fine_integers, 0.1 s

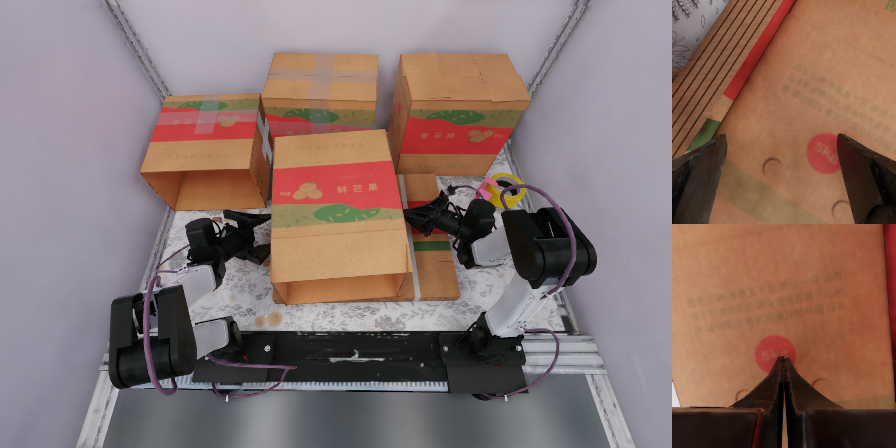R 326 -132 134, 56 82 -10, -16 0 -99, 0. L 290 228 103, 74 -51 -44, 50 -2 86, 86. Camera -113 29 855, 49 2 -87, 0 -100 -2
32638,-13192,13430,-15681,5980,-3495,0,29035,22781,10325,16734,11958,4337,8607

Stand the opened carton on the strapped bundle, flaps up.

32781,-13291,14027,-15643,5700,-3628,0,29621,22357,14389,15509,9154,5779,8720
